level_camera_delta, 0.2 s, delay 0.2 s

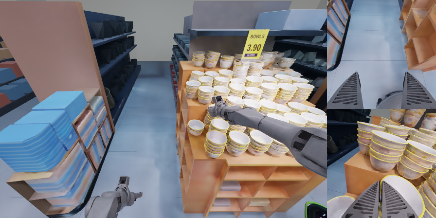R 341 524 818, -1 46 89, 96 -24 13, 5. L -194 853 383, 2 87 49, 100 -2 0, 119. Base. Camera 723, 0 54 84, 100 0 0

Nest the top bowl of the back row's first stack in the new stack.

R499484496500500500495 L500500500500500500499 B500500500
